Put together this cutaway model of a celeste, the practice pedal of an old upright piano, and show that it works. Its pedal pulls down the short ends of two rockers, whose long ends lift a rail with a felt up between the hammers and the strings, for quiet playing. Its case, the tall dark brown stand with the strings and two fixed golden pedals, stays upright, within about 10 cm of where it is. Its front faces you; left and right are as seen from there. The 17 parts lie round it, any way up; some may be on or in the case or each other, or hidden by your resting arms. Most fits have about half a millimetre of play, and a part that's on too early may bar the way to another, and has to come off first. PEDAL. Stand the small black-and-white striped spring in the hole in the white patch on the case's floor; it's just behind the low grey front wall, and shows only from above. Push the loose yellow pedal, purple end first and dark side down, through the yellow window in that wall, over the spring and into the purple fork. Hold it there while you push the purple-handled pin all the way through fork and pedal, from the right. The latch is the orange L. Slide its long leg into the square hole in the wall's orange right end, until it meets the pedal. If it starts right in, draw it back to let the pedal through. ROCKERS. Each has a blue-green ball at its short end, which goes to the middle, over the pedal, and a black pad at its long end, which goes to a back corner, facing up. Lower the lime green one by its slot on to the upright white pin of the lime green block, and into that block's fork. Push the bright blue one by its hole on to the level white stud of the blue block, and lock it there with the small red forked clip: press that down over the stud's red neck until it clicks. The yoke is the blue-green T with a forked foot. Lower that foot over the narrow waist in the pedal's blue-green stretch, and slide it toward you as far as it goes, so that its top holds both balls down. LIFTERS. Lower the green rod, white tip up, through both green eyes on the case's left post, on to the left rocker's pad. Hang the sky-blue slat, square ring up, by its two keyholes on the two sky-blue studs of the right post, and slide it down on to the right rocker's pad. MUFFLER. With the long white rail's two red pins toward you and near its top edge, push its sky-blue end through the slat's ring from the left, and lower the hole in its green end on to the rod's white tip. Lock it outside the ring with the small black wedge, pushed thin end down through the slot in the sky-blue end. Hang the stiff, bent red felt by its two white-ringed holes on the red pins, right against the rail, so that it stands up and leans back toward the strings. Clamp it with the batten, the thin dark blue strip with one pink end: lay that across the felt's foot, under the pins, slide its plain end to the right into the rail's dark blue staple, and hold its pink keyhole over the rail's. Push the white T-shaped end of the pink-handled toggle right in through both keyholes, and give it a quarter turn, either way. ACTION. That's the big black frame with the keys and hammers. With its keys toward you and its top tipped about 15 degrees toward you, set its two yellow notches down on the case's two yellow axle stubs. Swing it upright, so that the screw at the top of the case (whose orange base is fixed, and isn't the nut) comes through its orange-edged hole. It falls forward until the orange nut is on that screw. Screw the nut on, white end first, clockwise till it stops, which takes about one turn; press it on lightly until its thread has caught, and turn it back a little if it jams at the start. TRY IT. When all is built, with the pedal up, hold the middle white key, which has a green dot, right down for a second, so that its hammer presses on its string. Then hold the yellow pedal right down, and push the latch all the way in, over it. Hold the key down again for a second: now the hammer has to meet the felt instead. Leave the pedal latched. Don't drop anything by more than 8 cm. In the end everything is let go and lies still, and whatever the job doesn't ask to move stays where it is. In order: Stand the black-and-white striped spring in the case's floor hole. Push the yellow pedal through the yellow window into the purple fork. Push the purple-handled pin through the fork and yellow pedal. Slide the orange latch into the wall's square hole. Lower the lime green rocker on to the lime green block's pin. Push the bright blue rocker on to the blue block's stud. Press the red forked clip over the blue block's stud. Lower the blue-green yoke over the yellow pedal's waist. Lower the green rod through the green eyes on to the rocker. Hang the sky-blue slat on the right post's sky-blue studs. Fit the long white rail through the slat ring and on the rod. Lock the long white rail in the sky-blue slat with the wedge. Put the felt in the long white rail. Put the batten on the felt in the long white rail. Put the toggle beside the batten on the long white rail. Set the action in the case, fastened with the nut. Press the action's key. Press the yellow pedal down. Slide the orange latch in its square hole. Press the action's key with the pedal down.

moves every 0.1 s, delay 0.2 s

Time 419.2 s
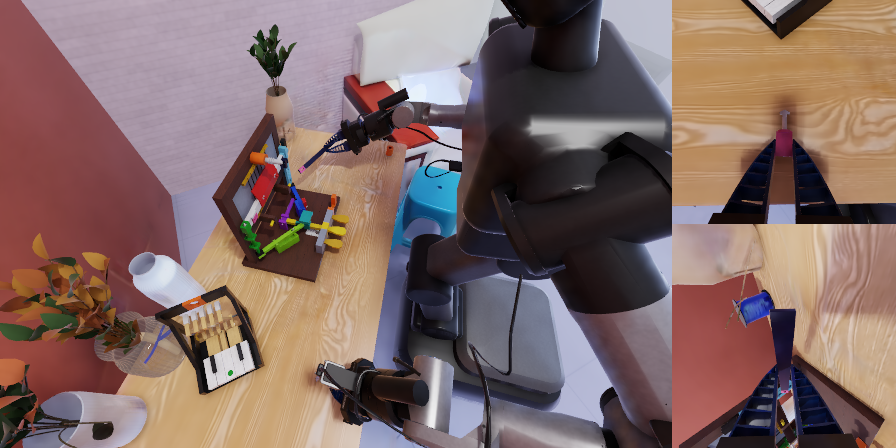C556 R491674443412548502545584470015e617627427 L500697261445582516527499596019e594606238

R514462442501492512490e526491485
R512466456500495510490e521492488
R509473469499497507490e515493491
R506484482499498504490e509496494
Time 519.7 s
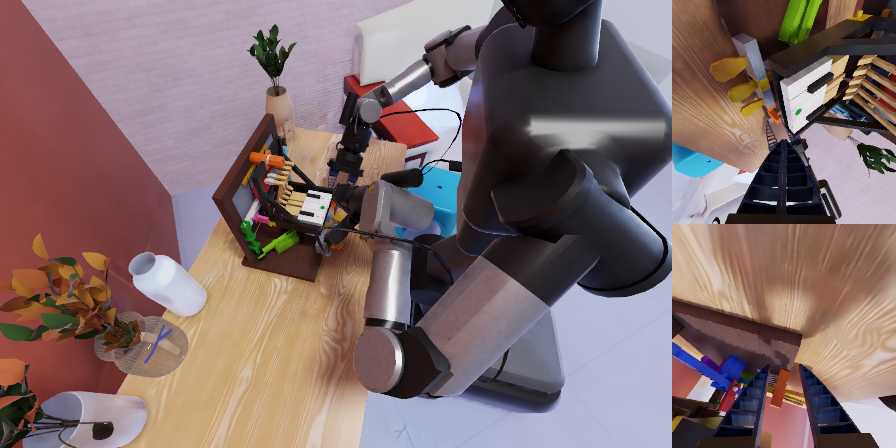C556 R500692403468582452595529486037e579604457 L502658368462572558427438528000e524615262

L499508501e504504500
L496527503502499499500e513511498
L495551501502498498500e522518497
L501566495501499498500e528520496
L508564492e528518496
L509546492499501498500e520512498
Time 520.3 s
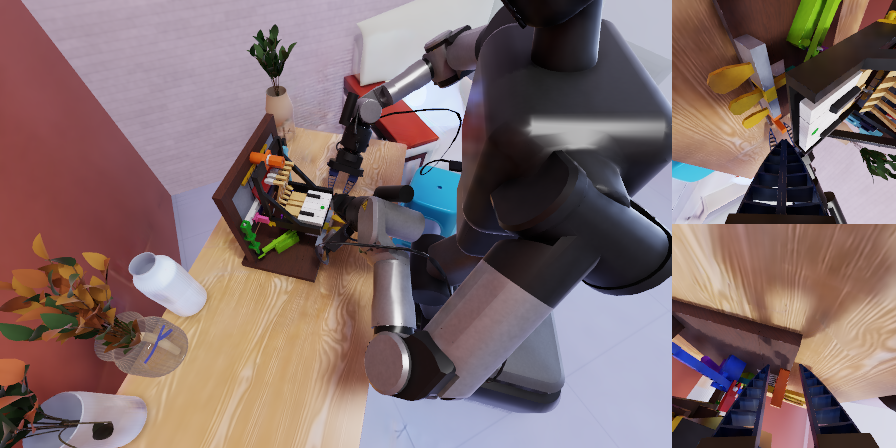C556 R500692403468582452595529486037e579604457 L501671369461570560427437526000e530619262

L506520496e509505499
L500504498
hold
hold
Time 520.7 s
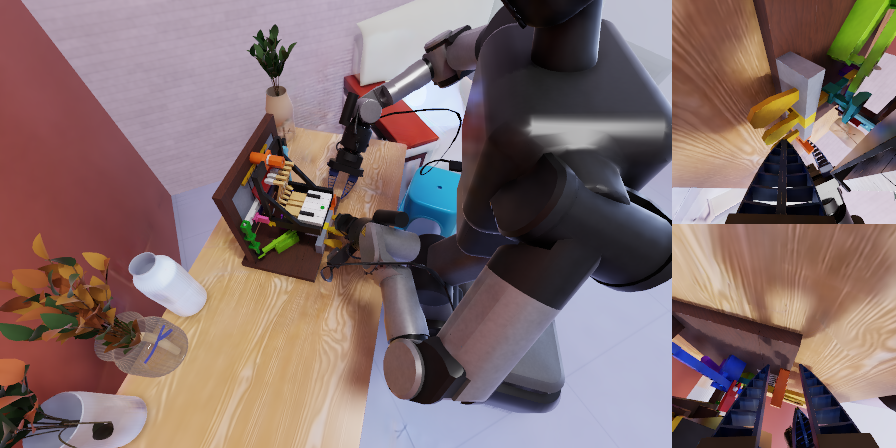C556 R500692403468582452595529486037e579604457 L504686367464571560426439527000e537624261

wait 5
R500500500500500500463 L499505499
R500500500500500500463 L499509499
R500500500500500500477 L500510500
L502509502
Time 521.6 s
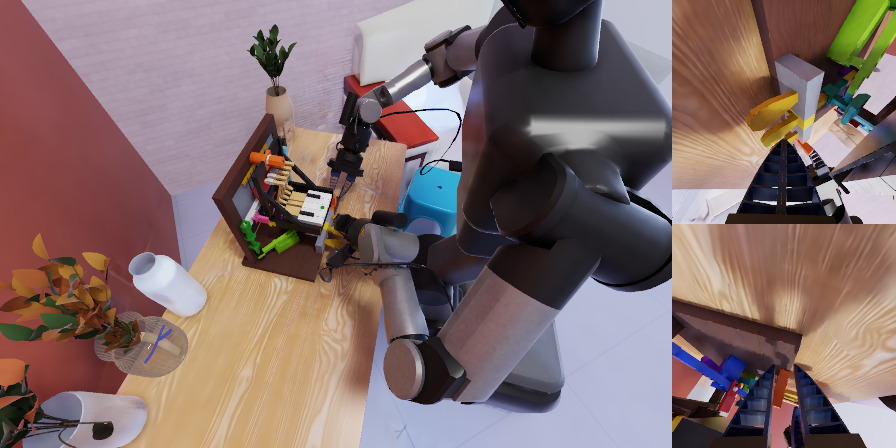C556 R500692403468582452595529486014e579604457 L503687367463571560426439527000e537624261

L502508501
L502506501
L502507500
L502508500
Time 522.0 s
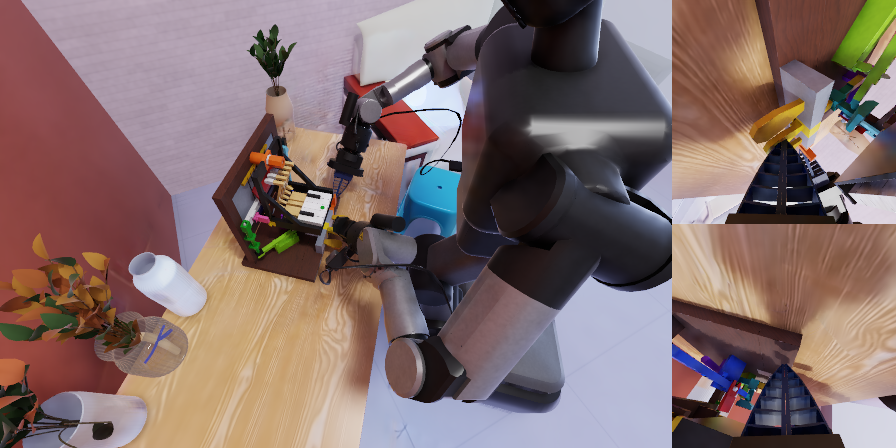C556 R500692403468582452595529486000e579604457 L502689367463570561426438526000e538625261

L503508500
L503508499
L503509498
L503508499
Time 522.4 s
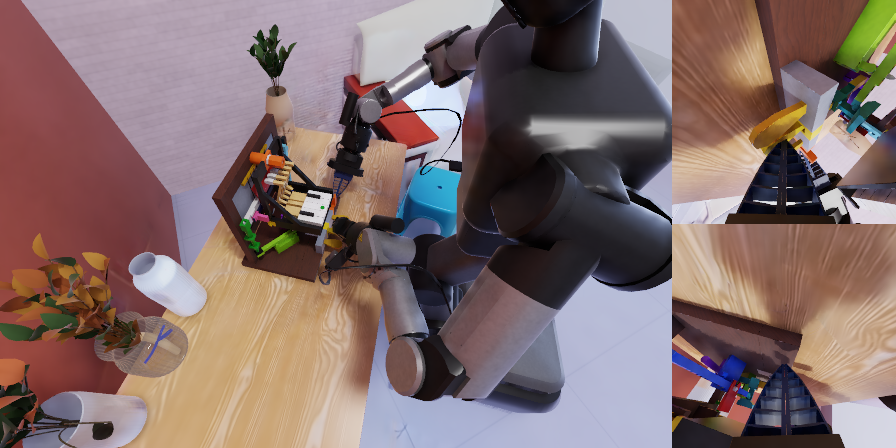C556 R500692403468582452595529486000e579604457 L502691368463570561426438526000e538625262

L503507499
L503507499
L503508499
L503508499
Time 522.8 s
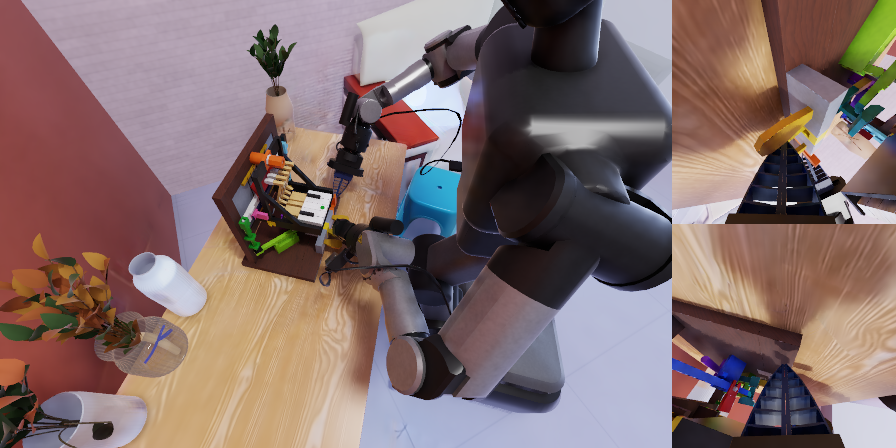C556 R500692403468582452595529486000e579604457 L502693368463570561426438526000e539626262

L503507499
L503508499
L503508499
L503508499
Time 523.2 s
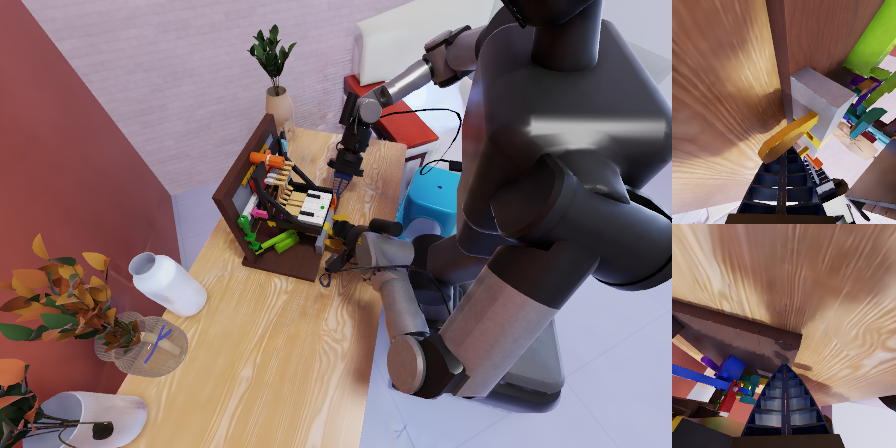C556 R500692403468582452595529486000e579604457 L502694368463570561426438526000e539626263

L503507499
L503506499
L503505499
L503504499
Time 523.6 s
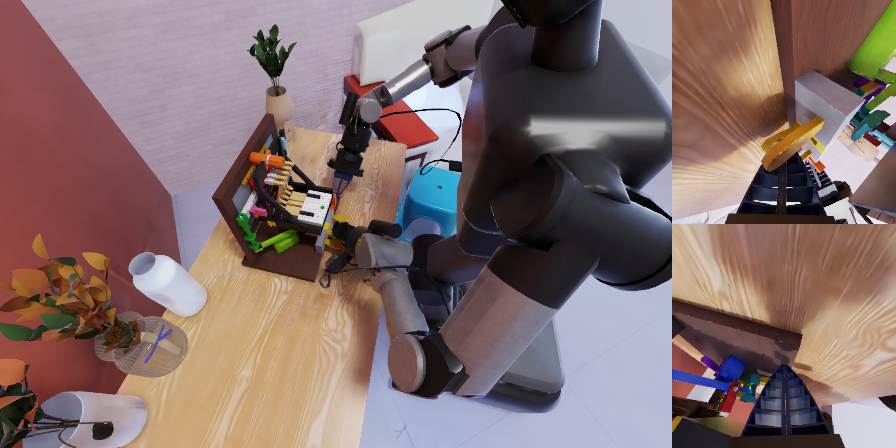C556 R500692403468582452595529486000e579604457 L502696368463570561426438526000e540626263

L503504498
L503504498
L503504499
L503504499
L503504498
L503504498
L503504498
L503504498
L503504498
L503504498
R499499496 L503504498
R498499492 L503504498
R498499490 L503504498
R498499491 L503504498
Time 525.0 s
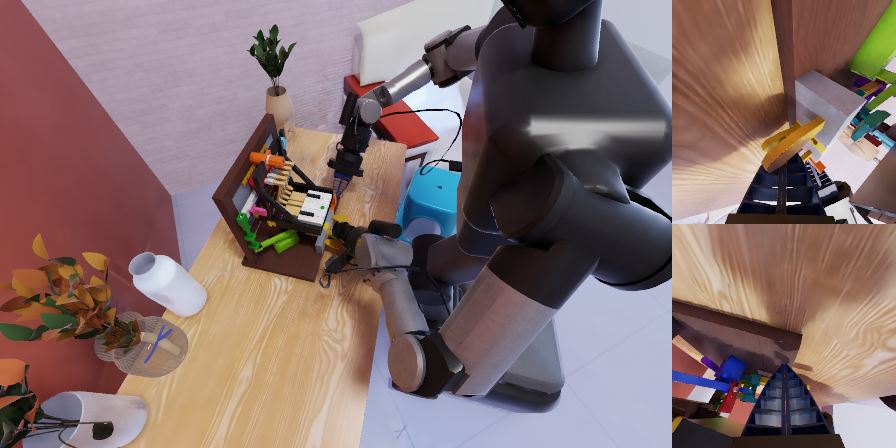C556 R500692403468582453595529485000e579604457 L502696368463570561426438526000e540627263

R498499492 L503504498
R498499493 L503504498
R498500493 L503504498
R498500493 L503504498
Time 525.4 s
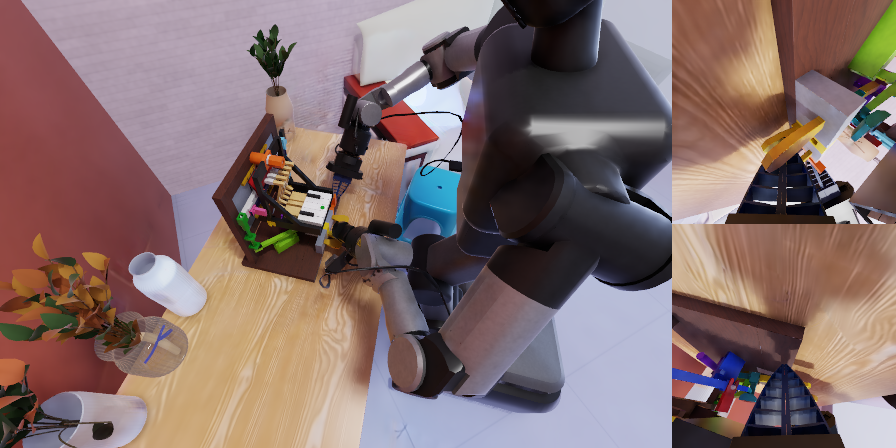C556 R499692400468582452595529485000e578605456 L502696368463570561426438526000e540627263

R499499494 L503504498
R499499495 L503504498
R499500495 L503504498
R499500494 L503504498
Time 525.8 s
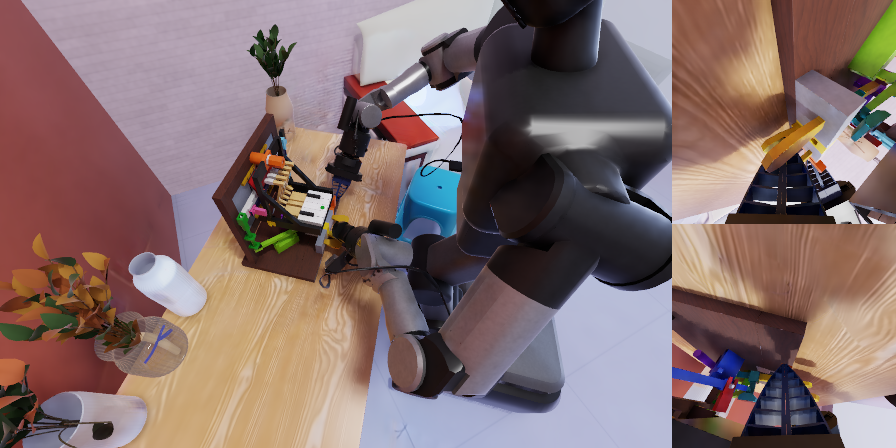C556 R499692398468582452595529486000e577605456 L502696368463570561426438526000e540627263

R499499494 L503504498
R498499494 L503504498
R498499495 L503504498
R499500495 L503504498
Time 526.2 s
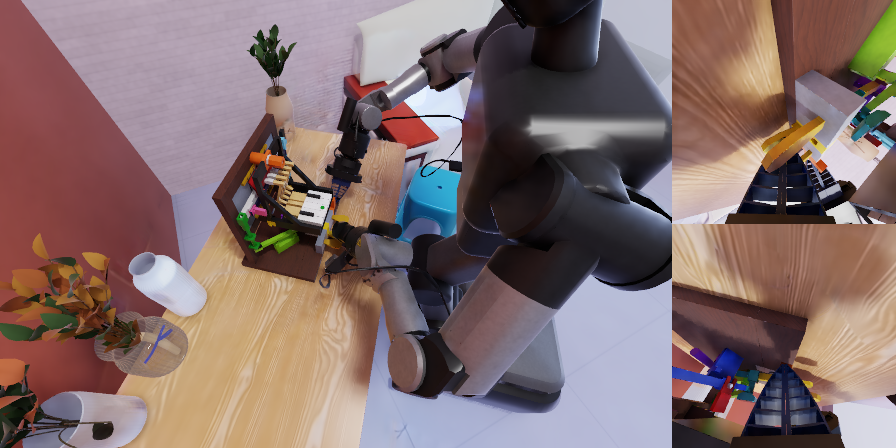C556 R498692396468582453595529485000e576606455 L502696368463570561426438526000e540627263

R499500495 L503504498
R499499494 L503504498
R499499494 L503504498
R499500494 L503504498
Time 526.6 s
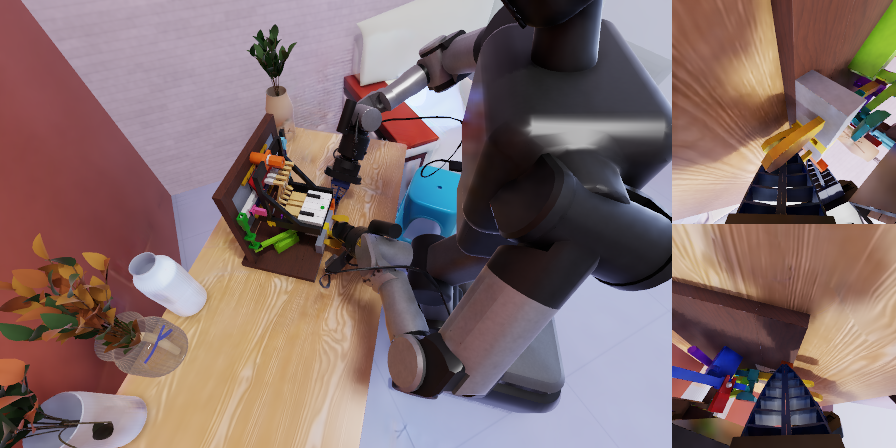C556 R498692395468582453595529485000e576606455 L502696368463570561426438526000e540627263

R499500494 L503504498
R499499496 L503504498
R500499498 L503504498
R500499498 L503504498
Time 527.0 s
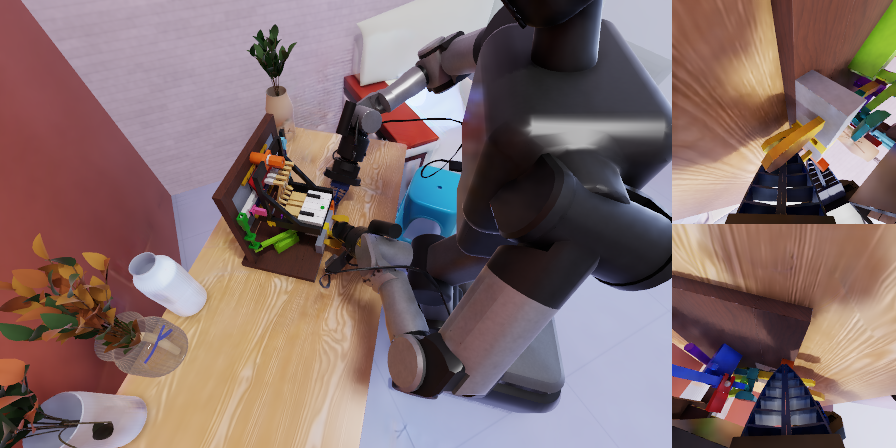C556 R497692393468582452595529485000e575607454 L502696368463570561426438526000e540627263

R500499498 L503504498
R500499498 L503504498
R500499498 L503504498
L503504498
L503504498
L503504498
L503504498
L503504498
L503504498
L503504498
R502495503 L503501498
R504491506 L503498498
R504492508 L504493497
R504496510 L504491496
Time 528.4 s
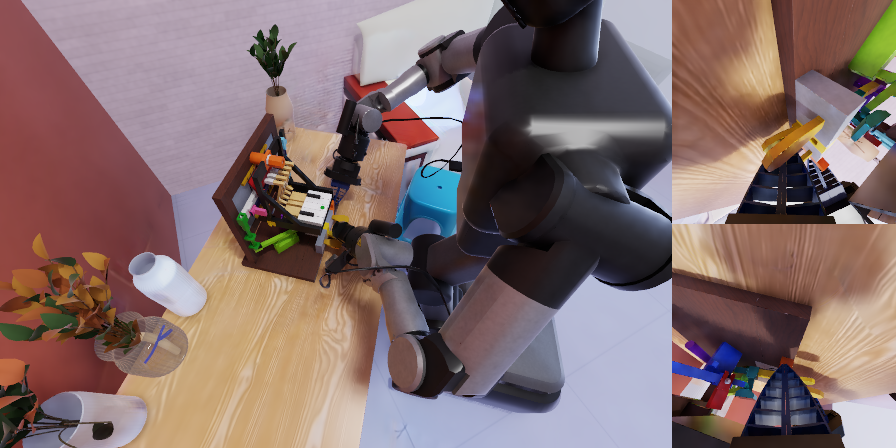C556 R498691393468582452595529486000e575606455 L502696368463570561426438526000e539626263

R504498511 L503490496
R503498510 L503491497
R503499509 L502492497
R503499508 L503492497
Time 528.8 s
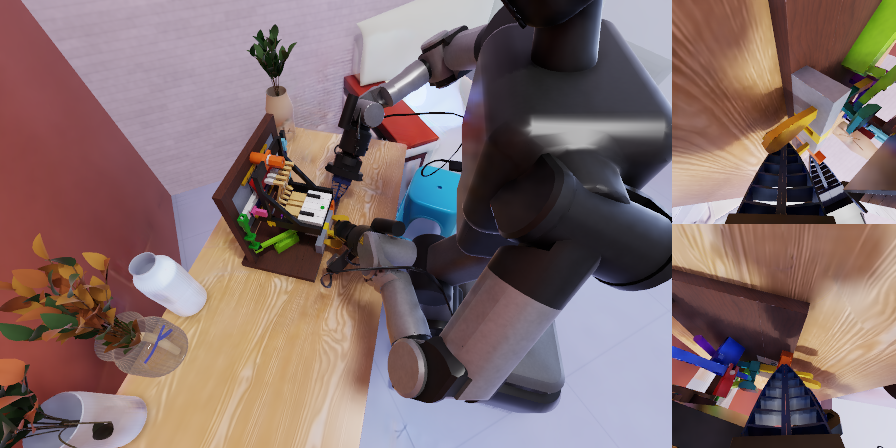C556 R499688394468581452595529486000e577604457 L503692366463571560426439527000e539625261

R503500508 L502493496
R502500508 L502494497
R502500507 L502495498
R502500507 L502495498
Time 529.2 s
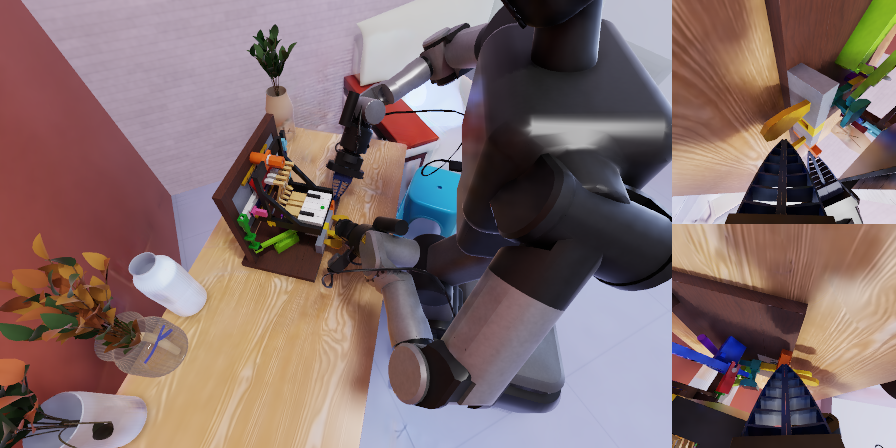C556 R499687396468581452595529486000e578602458 L504689365463571560426439527000e539624259

R502501507 L502495498
R502501507 L502496498
R502501506 L502496498
R501501506 L501496498
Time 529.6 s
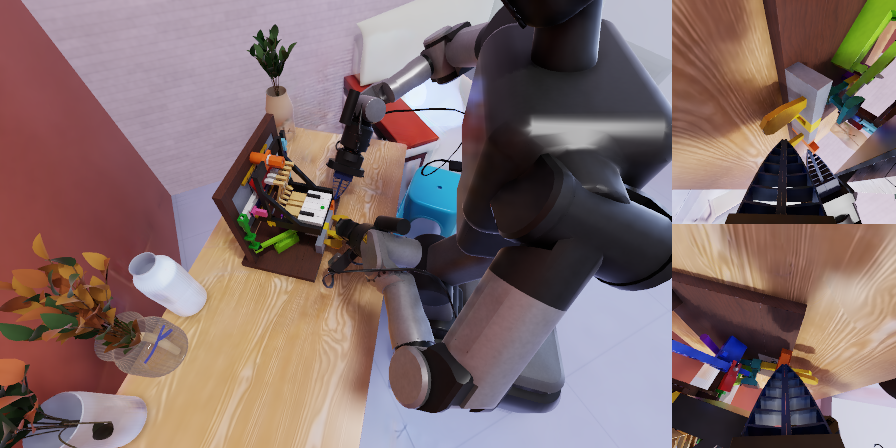C556 R500686396468581452595529486000e578602458 L505687364463571560426439527000e539623258

R502500507 L501498499
R502499508
R502499509
R502500508
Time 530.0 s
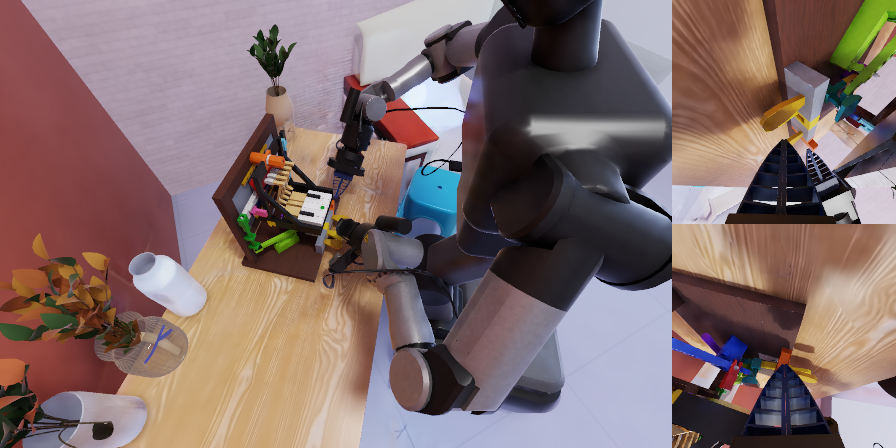C556 R500685397468581452595529486000e579601459 L505686363463571560426439527000e539623257

R503500508
R503499508
R502500508
R501501507
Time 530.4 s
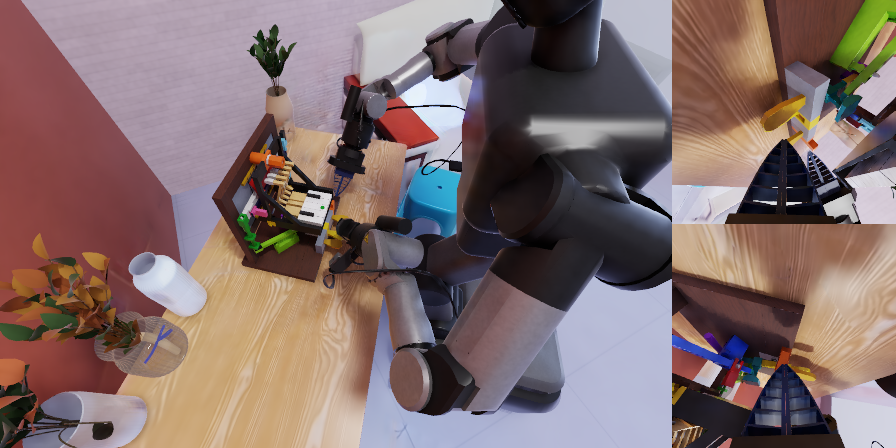C556 R501684398468581452595529486000e579600460 L505686363463571560426439527000e539623257

R501502505
R501502505
R501502505
R501503505
R501502504
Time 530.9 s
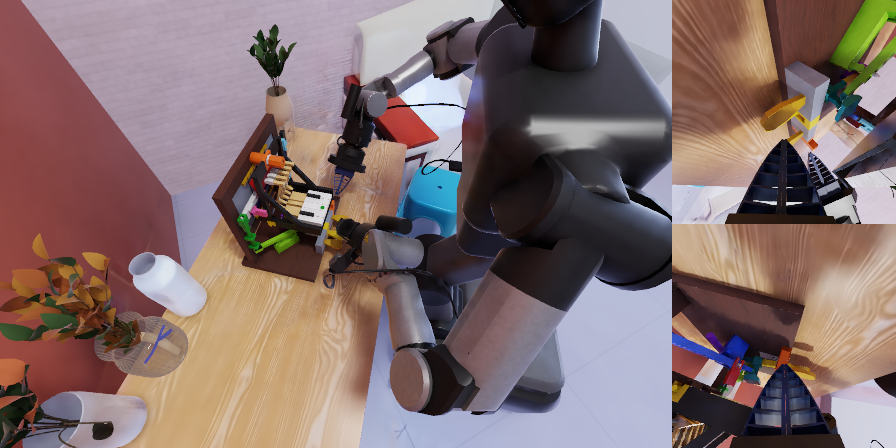C556 R501683399468581452595529486000e580599460 L505686363463571560426439527000e539623257

R500501503
R500501502
hold
hold
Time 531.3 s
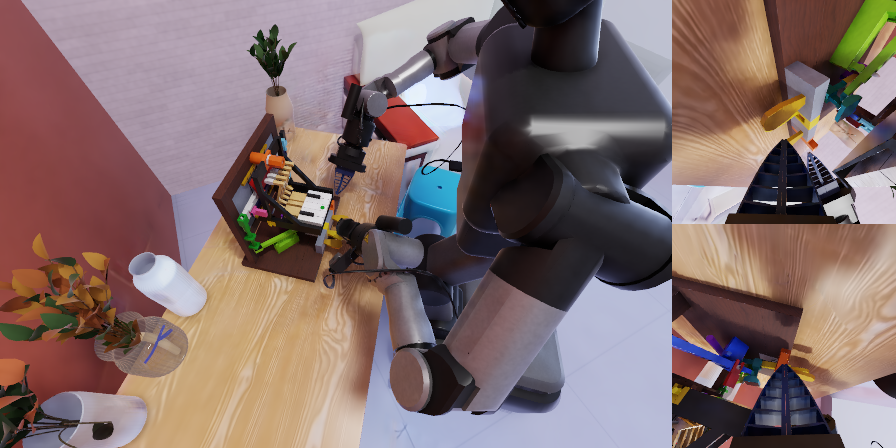C556 R501684400468582452595529486000e580599460 L505686363463571560426439527000e539623257

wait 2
L498493501e497498501
L494476503499499500500e487493501
L490454505498499502500e475485502
L492440505498501503500e468478503
L499441501497503504500e468475502
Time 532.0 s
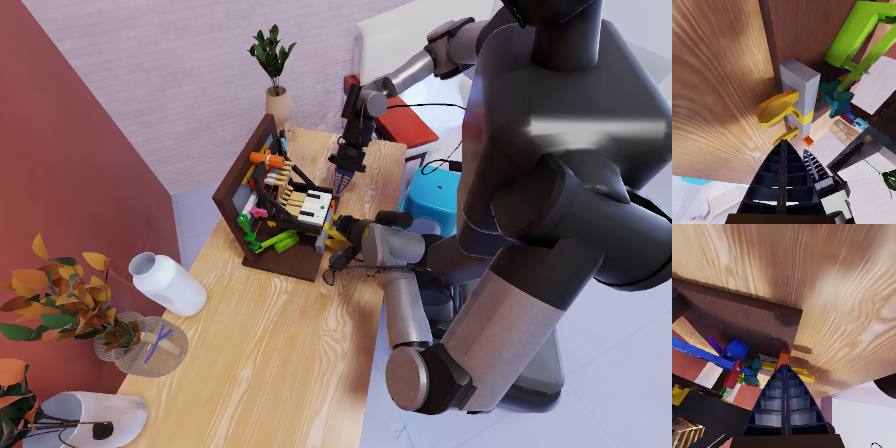C556 R501684400468582452595529486000e580599460 L504680364463572559425440527000e536621258

L502450496496503504500e474477502
L503467497497502503500e483484502
L500485499e493492501
L499496500
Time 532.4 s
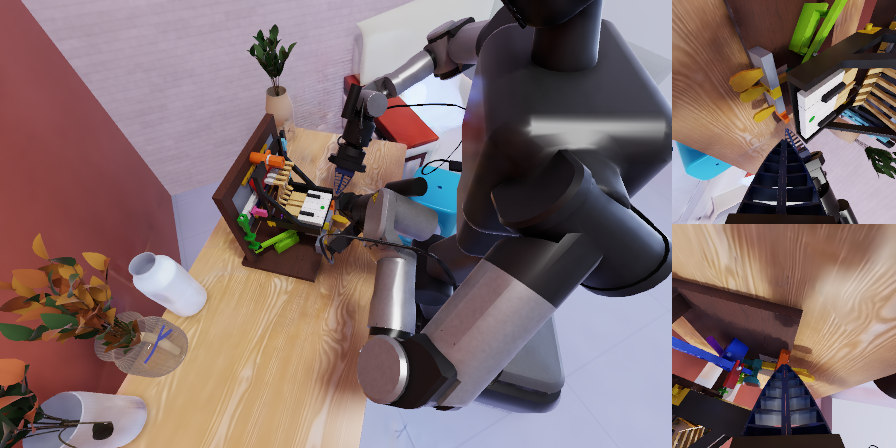C556 R501684400468582452595529486000e580599460 L505661363462574556427439531000e525613259

hold
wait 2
L490503503496500503500e494501510
L471508512488501509500e481503536
L460507522481501514500e472502558
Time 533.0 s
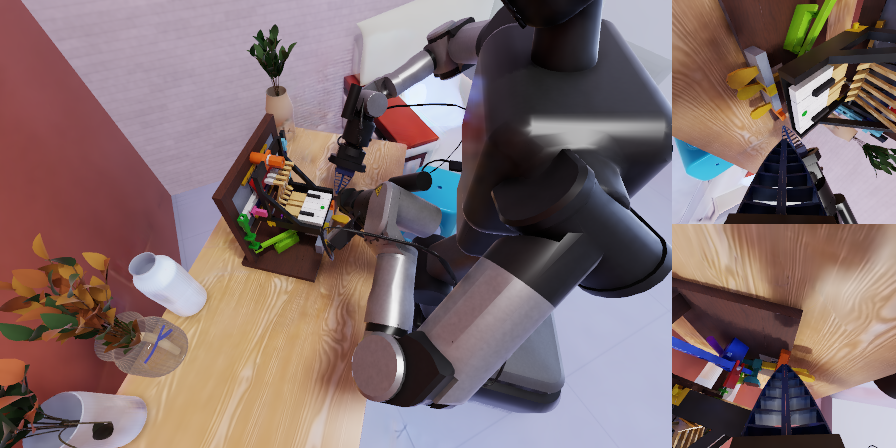C556 R501684400468582452595529486000e580599460 L504658363461574555429438533000e523611261

L468501521484501513500e477499553
L487497513493502507500e490498526
L497500504
hold
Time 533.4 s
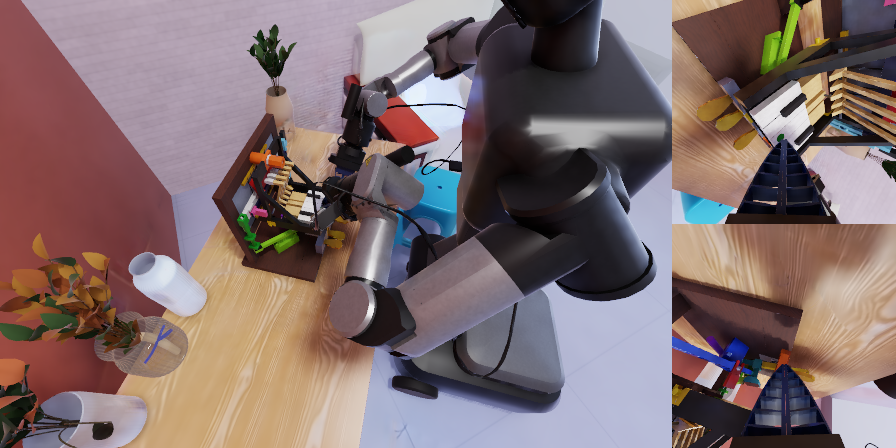C556 R501684400468582452595529486000e580599460 L492660369449577539439436546000e515612277

hold
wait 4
L500502500
L500504500
L501506500
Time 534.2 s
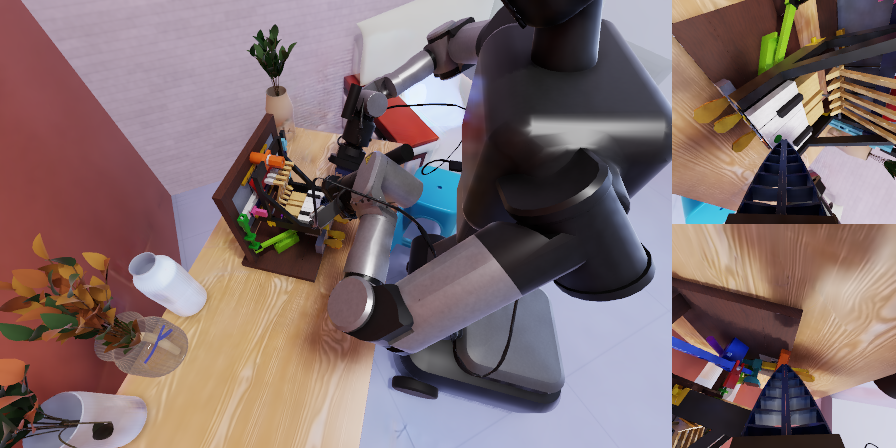C556 R501684400468582452595529486000e580599460 L491660369449577539440436547000e515612278

L501506499
L501506500
L500506499
L501506499
